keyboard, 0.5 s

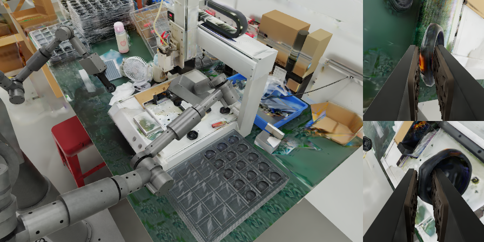R -25 716 788, -50 72 48, 79 61 -9, 11. L -378 803 990, 47 85 -23, 66 -52 -55, 10. Camera 1007, 0 74 68, 100 0 0

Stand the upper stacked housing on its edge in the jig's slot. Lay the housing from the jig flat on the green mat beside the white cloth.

R> a5 w9 e4 j4 x4 L> a21 f18 w7 k3 q1 l2 x5
